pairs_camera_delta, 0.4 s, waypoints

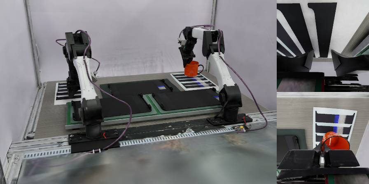R 301 -174 1658, -14 60 79, 97 -8 23, 5. L -365 8 1416, 6 92 39, 24 37 -90, 64. Camera 565, 0 -93 -38

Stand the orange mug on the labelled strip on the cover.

R: position x=-40 y=-42 z=-51 rotation rx=+1.7 ry=+0.2 rz=+0.3 grip=-5 | L: position x=+0 y=+0 z=+0 rotation rx=-0.1 ry=+0.0 rz=+0.0 grip=+1
